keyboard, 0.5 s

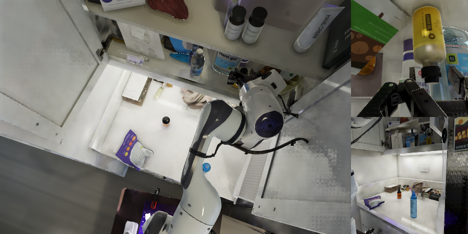R 245 793 418, 6 64 76, -100 0 7, 50. Camera 1433, 0 95 30, 100 0 0

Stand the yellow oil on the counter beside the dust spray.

> f1 s1 x40
